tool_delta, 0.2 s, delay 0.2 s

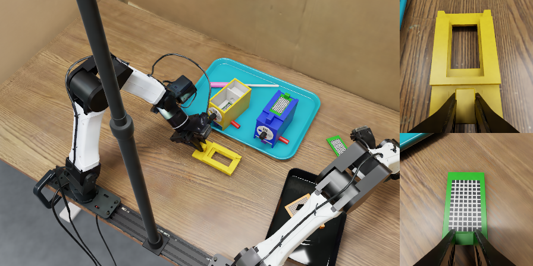R 445 1048 627, -28 71 64, 93 4 36, 16. L -3 1038 657, 60 71 -37, -51 -1 -86, 16. Camera 1067, -1 83 56, 100 1 0

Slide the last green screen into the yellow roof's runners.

R541461447502500488484 L500500500500500500484
